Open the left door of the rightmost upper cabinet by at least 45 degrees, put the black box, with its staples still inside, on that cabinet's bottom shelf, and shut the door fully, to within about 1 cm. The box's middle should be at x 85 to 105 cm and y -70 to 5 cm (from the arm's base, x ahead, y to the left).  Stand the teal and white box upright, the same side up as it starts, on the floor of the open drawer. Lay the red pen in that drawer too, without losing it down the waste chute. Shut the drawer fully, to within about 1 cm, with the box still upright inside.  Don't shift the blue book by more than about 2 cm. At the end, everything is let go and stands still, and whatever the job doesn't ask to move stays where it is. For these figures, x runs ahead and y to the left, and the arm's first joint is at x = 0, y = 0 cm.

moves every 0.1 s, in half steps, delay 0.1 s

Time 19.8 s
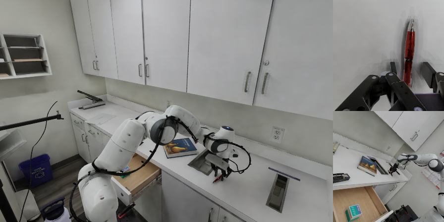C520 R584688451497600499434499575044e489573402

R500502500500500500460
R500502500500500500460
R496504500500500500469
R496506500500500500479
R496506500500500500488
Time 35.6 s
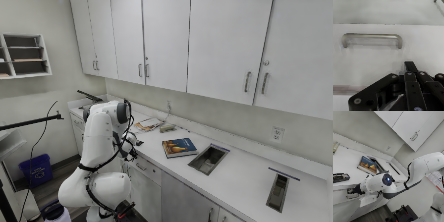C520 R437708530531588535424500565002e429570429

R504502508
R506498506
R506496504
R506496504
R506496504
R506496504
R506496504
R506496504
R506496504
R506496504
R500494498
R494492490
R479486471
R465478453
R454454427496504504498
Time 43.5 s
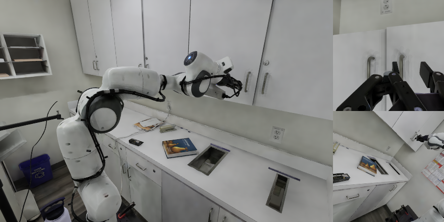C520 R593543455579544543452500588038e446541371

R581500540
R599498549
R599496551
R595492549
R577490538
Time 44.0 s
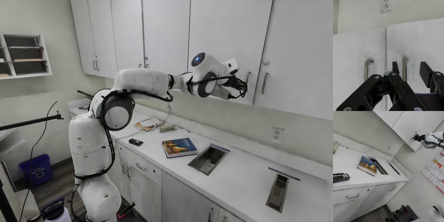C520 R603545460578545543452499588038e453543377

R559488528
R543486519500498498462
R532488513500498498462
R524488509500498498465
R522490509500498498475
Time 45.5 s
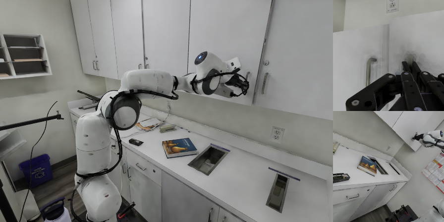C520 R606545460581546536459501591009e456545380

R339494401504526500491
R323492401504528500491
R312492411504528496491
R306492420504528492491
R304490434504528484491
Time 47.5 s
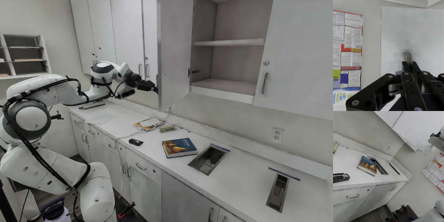C520 R489545447589530464537501593009e389553361

R439492550504518502491
R459492539504514502491
R479492525504508502530
R489490518504504500530
R498492512504502500530
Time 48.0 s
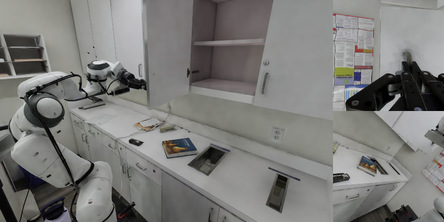C520 R478544454585531456546501589014e391552373

R500496508502502500520
R502502508500502500510
R502504508
R502504506
R500502504
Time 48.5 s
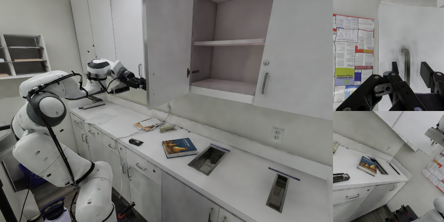C520 R478543455584531456546500589039e392552374

hold
hold
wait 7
R492500504
R484500508
R465504519500496502500
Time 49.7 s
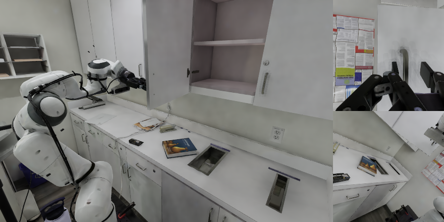C520 R477544456584531456547500588039e391552375

R453506529500492502500
R445516542496478508500
R440526552494466514500
R446540558489446522500
R454552567485428528500
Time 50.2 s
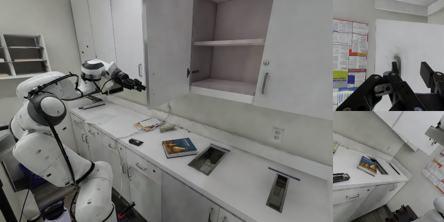C520 R468547462587534464537503593039e391552373

R468566565481416531500
R476580561479410535500
R482590562479406535500
R482594562479404535500
R480594557479404533500
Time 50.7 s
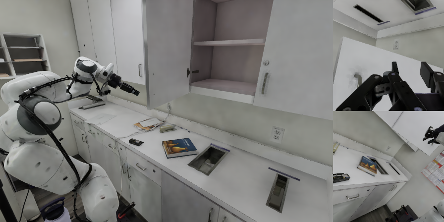C520 R460557476585552506485514598039e397550355

R476592553479404533500
R473592551479402531500
R469592551481402531500
R464600555481402531500
R460606559481404531500
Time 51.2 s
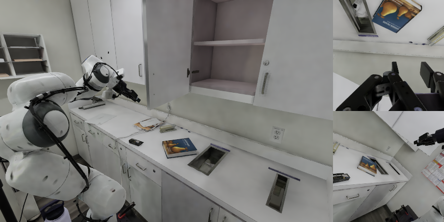C520 R456571487556572541431513571039e410547343

R456620571479406527507
R452632579477408523507
R447648591475412517513
R443658598476414513508
R443664604474416509514
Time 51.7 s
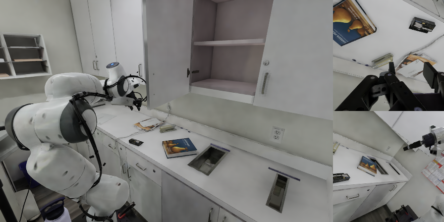C520 R449591499515586550403504522051e426543348

R443666606474418507509
R447662613478418505514
R451660617480420503507
R459662619486420502509
R467664619492422500500
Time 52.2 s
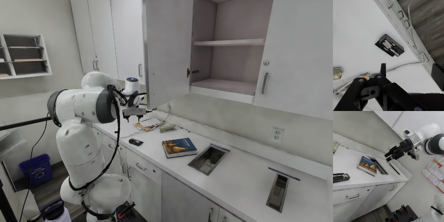C520 R440620516487592536404497473070e435541375

R477666617500422496505
R485666618506422494500
R493662616514426492500
R501660616518428493500
R501644604518436495500
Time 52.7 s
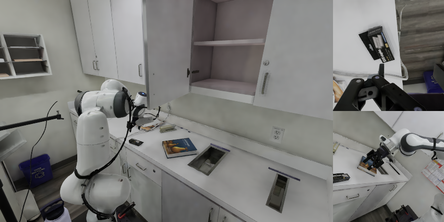C520 R437648535472592528426498433074e437550405

R499626594518444495500
R496594574514458494500
R492570556512468496500
R489544536508480496500
R489526522506486496500
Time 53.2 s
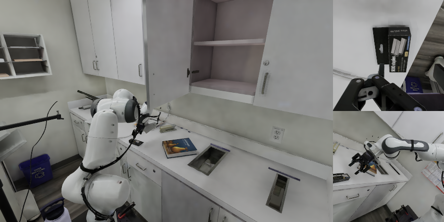C520 R438667548465590526447504415074e442562422

R490518512504490496500
R488516504502492496500
R488518500502494496500
R490520498502494496500
R492518498
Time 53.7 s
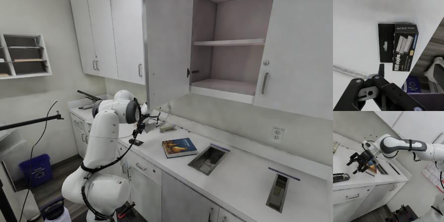C520 R438667550465590527450506414074e442564424

R496514498
R498510498
R498504498
R498500496
R500498494
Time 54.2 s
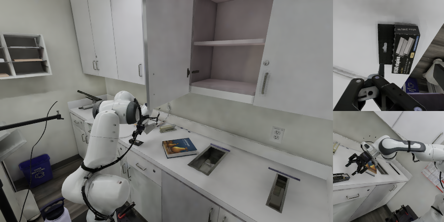C520 R437670550465590527452507413074e442565425

R502498494
R504498494
R504498494
R502496494
R502496494
R502496496
R502496496
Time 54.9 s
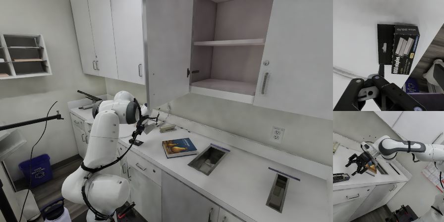C520 R437670550465590527451508413074e442565425

hold
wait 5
R498506502
R498512504498500502500
R494528508
R492540512
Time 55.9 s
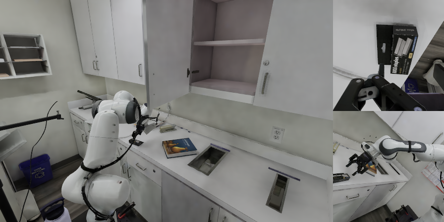C520 R437670549466590527451507413074e442565424

R487558518498502504500
R485568526
R485570532
R483566536500502506500
R483552538502502506500
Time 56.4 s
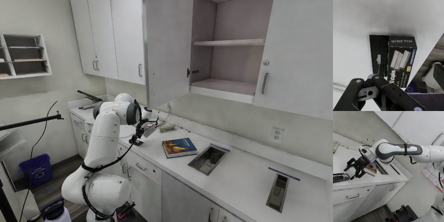C520 R435679549466591524451505413074e442568427

R485540538504502506500
R487528536504502506500
R489520534504500506500
R491512532504500506460
R491510530504502506460
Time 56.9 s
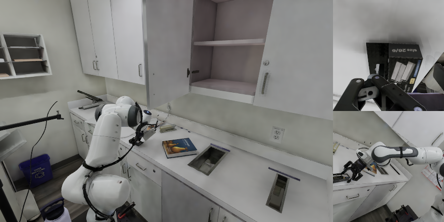C520 R434685550466591524451504413073e442572430

R491508528504502506460
R491508526504502506460
R491508526504500506460
R489508524504500506460
R491508522504500506460
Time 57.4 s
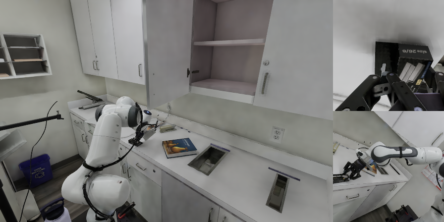C520 R434685551466591524451505413043e442572431

R496508516502500504460
R500500510
R502492504
R502474500
R502454496
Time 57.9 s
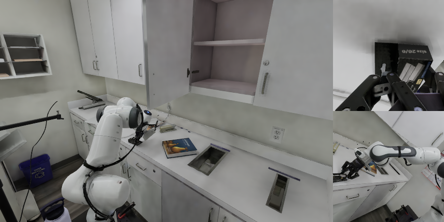C520 R433685554464590526450505413042e442574432

R502434494
R502418490
R502420484
R503426480
R505446476
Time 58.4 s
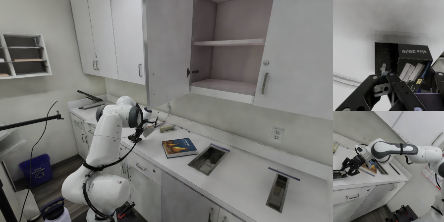C520 R433678557463589528451507413042e442573431

R505462474494502498490
R507472474494502498490
R507476472492502498490
R507476472492502498490
R507476472492502498490
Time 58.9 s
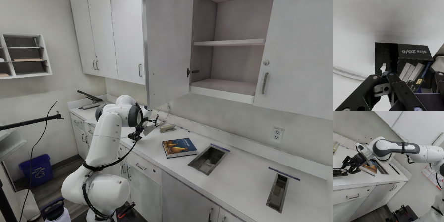C520 R432676557463588528451507413042e442571430

R507476476494500498490
R507482478
R505492482
R502500488
R500504494
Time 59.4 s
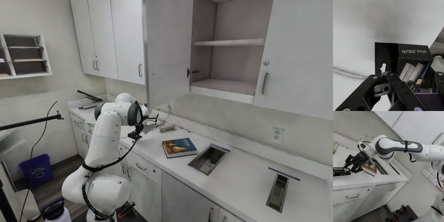C520 R433672554463589526451504413042e442569428

R500506500
R500504504
R500502506
R500500506
R500500506
R500500506
R500500506
R500500506
R500500506
R500498496502504500490
R500498484502508502490
R499494452504520506490
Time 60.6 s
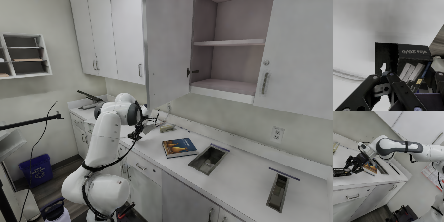C520 R433673553463590525451504413042e442567427

R498490420506530510490
R498480374508542514490
R499470338507550518490
R511460312510552516490
R528452297510552514490
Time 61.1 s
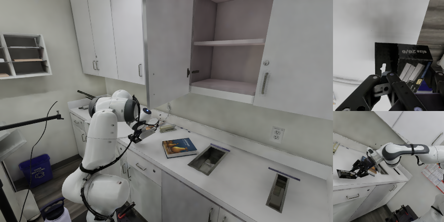C520 R434672541464586537432503427042e441558417

R552444297512548508490
R568436302512546506490
R583430312514544502490
R589426320514542500490
R593422327516542498490
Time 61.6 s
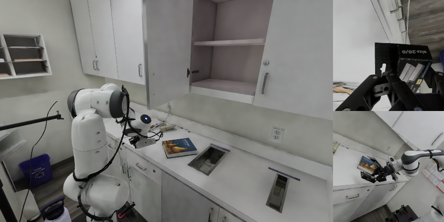C520 R445662510472581552412501452042e436544389

R593422331516542498490
R595422335518542499490
R595422335518542501490
R595420341518542503490
R594418345518542503490
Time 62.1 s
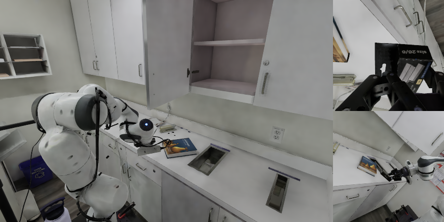C520 R464650483488576564403504477042e427541358

R598412365518538501490
R599408381518536501490
R609400411518530501490
R618396435518528501490
R629392460516524498490
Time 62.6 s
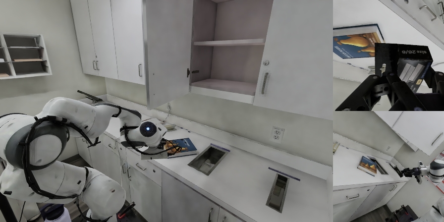C520 R485634462505569573400505501042e413549335

R639390480516522498490e487490534
R646386494514522498490e511474552
R654386500514520498490
R660390505512520500490
R662392507512520500490
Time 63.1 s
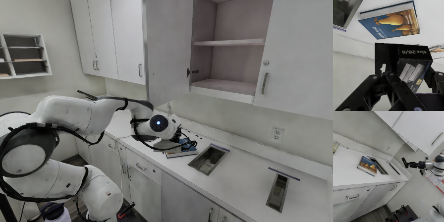C520 R510613457518559579402506518042e410550337

R664394509510520500490
R666394511510518500490
R662390515510520500490
R657388520510520500490
R649380530508522500490
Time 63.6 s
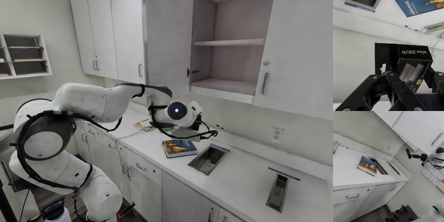C520 R537592457530551581405505532042e419544346

R641376540506522500490
R633368552504524500490
R626362560502526498490
R622360567500528498490
R622358571502530498490
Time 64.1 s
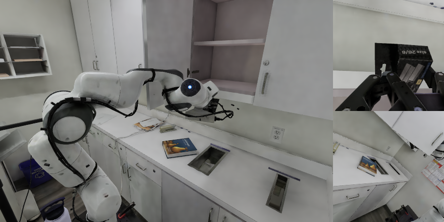C520 R559567462542547578411504546042e429541357

R624360572502530498490
R624364572502530498490
R616380563504526498490
R606396559504522498490
R585426546504516500490
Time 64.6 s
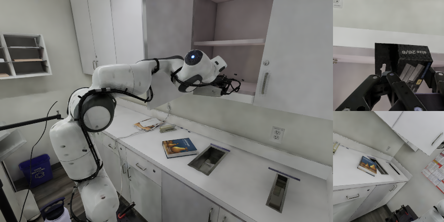C520 R575542472556545569421505561042e440540370

R567448536502512502490
R547470525500506502490
R531484519
R522494515
R516498512
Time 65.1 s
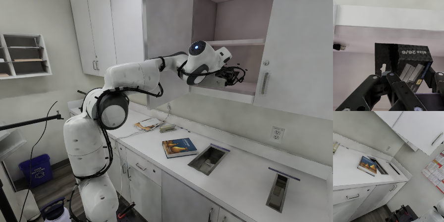C520 R583534476560544566425505566042e448542376

R514500510
R512502510
R512502508
R510502506
R506500504
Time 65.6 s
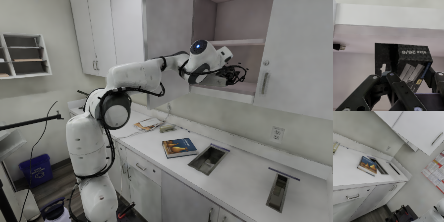C520 R585533477560545566425504566042e450542377

hold
hold
R496500498
R496500498
R496502498
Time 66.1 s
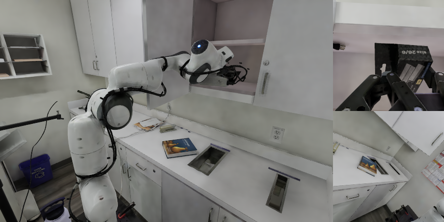C520 R586533477560545566425504566042e452543378

R496502498
R496502498
R496502498
R496502498
R502502506
R510504512
R527504533
R545506551
R570508580
R589510601
R597514609
R597518611
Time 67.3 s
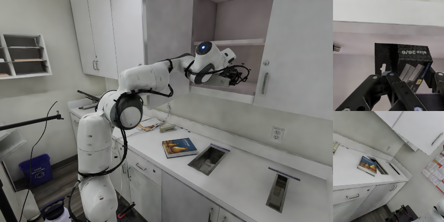C520 R593536486560546565425504566042e460547384

R583522594
R570524580
R550522561
R537520547
R525516539
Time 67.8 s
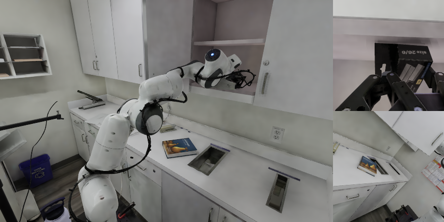C520 R605543499559546566425503566042e475558396

R521520535
R519524533
R519528533
R517528529
R515528526
